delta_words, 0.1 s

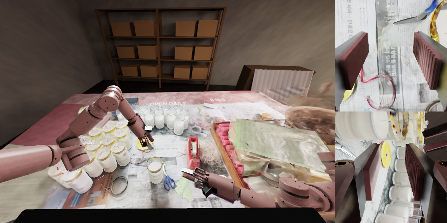R 80 526 245, -81 32 50, -21 -94 27, 23. L -89 508 391, 35 94 1, 1 1 -100, 42. Base. Camera 703, 0 60 80, 100 0 0

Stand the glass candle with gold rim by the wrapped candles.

R right 0 tipaway 0 close 1 L right 12 down 1 near 18 cw 9 open 1 B500500500
